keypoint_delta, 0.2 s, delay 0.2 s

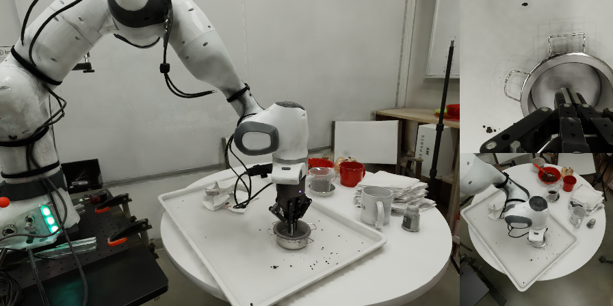R 135 441 682, 0 100 0, 91 0 42, 2. Camera 485, -2 29 96, 100 7 0

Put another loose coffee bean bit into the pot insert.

R500486498485500496515500510
